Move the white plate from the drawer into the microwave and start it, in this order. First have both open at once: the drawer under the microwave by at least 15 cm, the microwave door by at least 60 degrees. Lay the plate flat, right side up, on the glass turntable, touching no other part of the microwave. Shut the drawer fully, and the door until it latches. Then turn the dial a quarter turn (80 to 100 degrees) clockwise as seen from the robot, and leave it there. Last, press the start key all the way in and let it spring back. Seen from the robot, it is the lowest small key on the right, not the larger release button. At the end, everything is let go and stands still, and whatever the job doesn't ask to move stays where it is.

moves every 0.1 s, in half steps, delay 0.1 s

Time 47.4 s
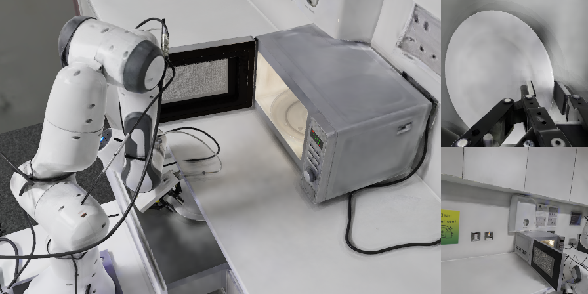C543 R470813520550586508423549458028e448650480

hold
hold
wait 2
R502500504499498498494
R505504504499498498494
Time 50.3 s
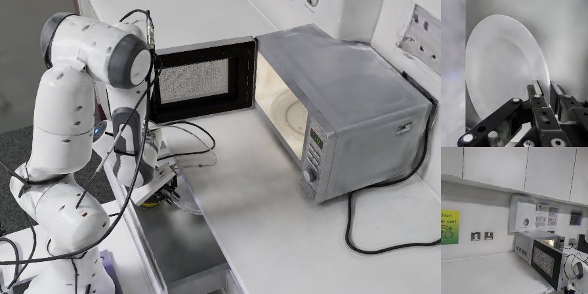C543 R468805520551585508423550459013e441644474

R489480492499496503486
R492482493
R495484494
R500490496
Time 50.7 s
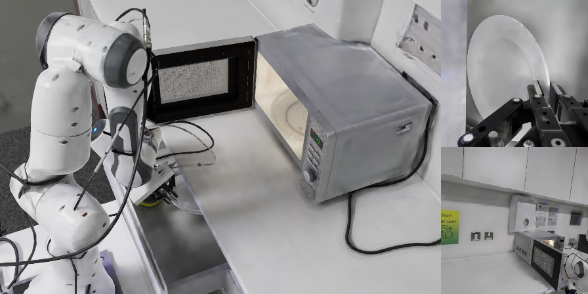C543 R467803519550586508424549458013e439643473

R501494497
hold
R503504501
R503506501
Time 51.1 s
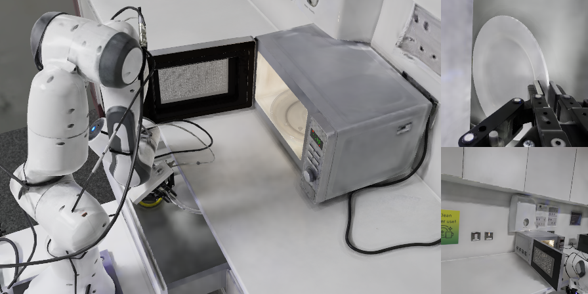C543 R467802518551586509424549457012e438642471

R503506501
R503506501
R503506501
R503506501
R503506501
R501506502
R500506500
R500506500
R496484493
R492462484
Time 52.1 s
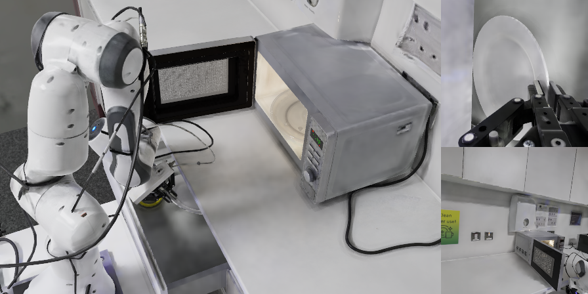C543 R467802518551586508424549458011e437641470

R488436477
R484412470
R476390472
R470374473503498494490
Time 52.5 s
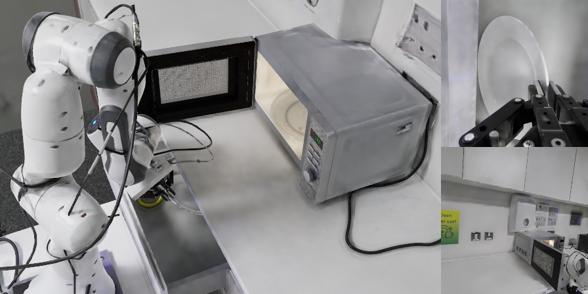C543 R465796517547588505421545458010e432638464

R448368487508508498490
R430366496511520503491
R412368505513526507493
R404370510515530510494e392498311
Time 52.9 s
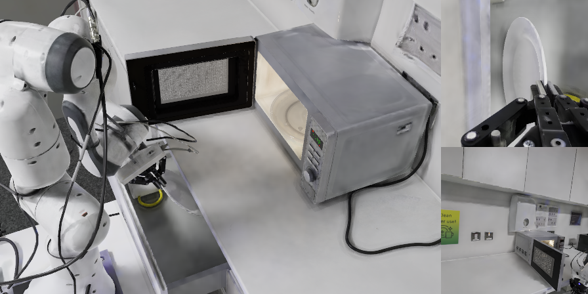C543 R457782517543590502416541465005e417633449

R402368511514534513494e426508311
R404366510513536516494
R411370502513532516494
R424374497510530515494
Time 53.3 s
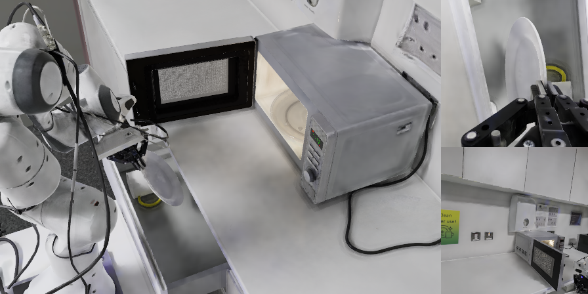C543 R443767520534594500407534484005e408633430

R445374481507522514494
R459374469506516515494
R478370449505506513494
R488368430502500512494
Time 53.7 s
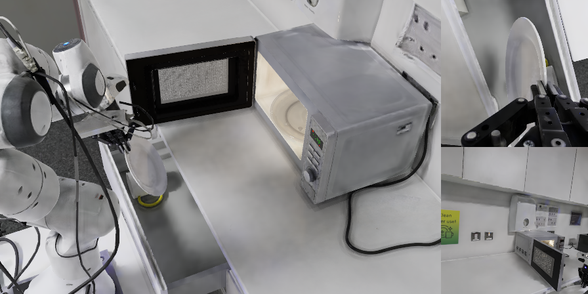C543 R438751519526596499404526495005e406637413

R499370421503494510494
R506372420505492509494
R519384438505490504494
R530396453505490502494
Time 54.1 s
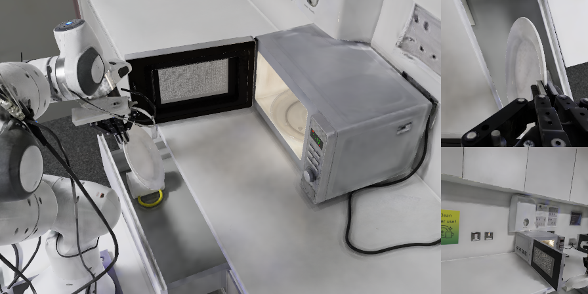C543 R441735510522598499403522493005e406645396

R547418482503492494494
R567434503501494488494
R564454510497496486494
R570468522497498481494
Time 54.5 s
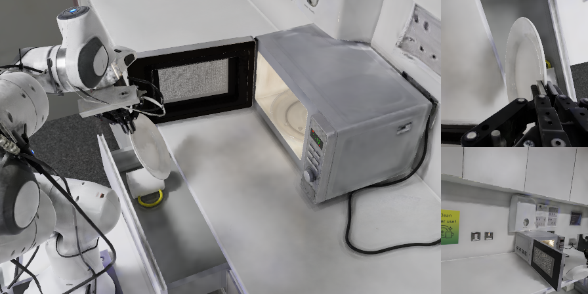C543 R448725509524597503403524490005e405649391

R578478536498498479494
R580482546499498476494
R589490550501498472494
R595496552501496468494
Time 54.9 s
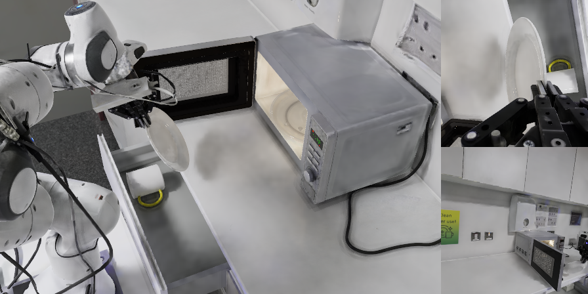C543 R458724513533594503406533489005e404645397

R580496544502498470494
R578502541503498467494
R580504541506498461494
R564500536507500465494
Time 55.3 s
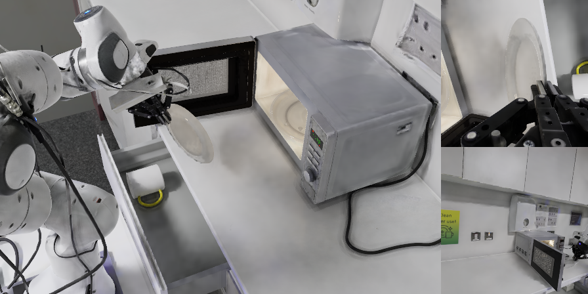C543 R471726518546589505413546485005e403640405

R566510531507498462494
R570516531509498457494
R554512526510498463494
R552516522511498465494
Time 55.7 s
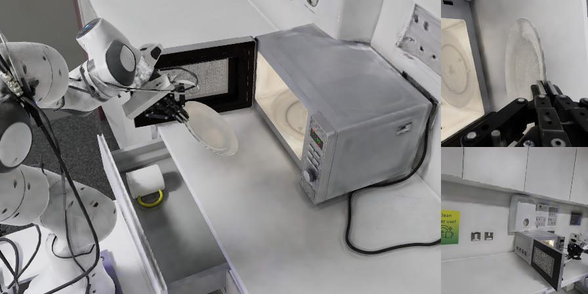C543 R482730522561579507423561484005e401637414

R549512524509496466494
R551508523511496465494
R533504521509498475494
R529502521511498478494
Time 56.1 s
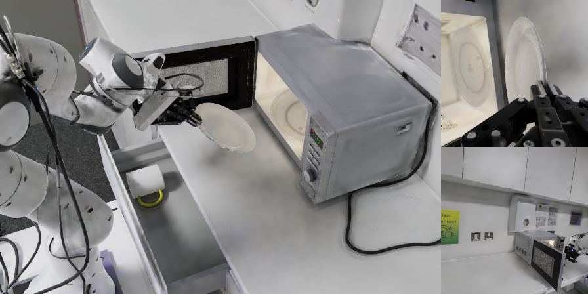C543 R489734523571569509432572483005e400635423

R525496521511498478494
R525490523511498478494
R523488522510498481494e511494521
R522484525511498483494e514494518
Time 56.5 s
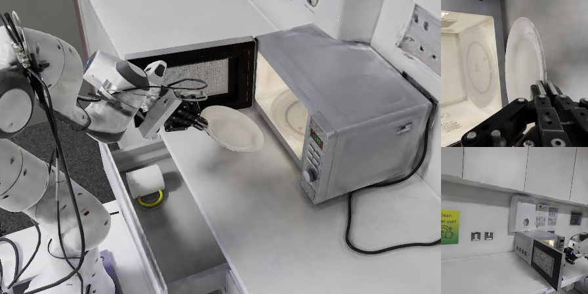C543 R493737523576564511438577483005e401634428

R520482526511498483494
R522482525511500483494
R523482522511500483494
R520478521510500484494
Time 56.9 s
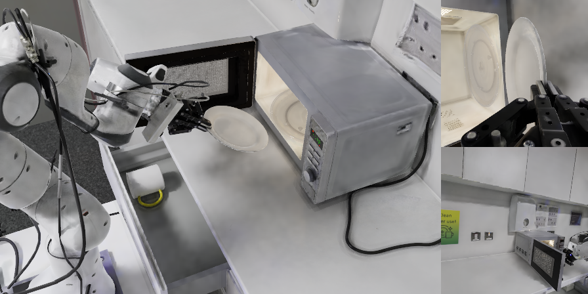C543 R495738525579560512442579483005e403633431

R515474519509502486494
R510470519510502488494
R509468518510502488494
R508468516510502488494
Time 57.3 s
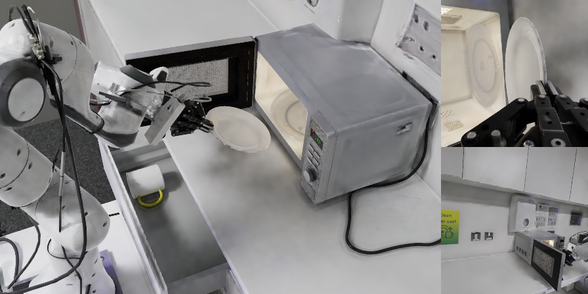C543 R496739525579560513442580483005e404633433

R507468514508502489494
R506472511506502490494
R504478507505502493494
R501486502
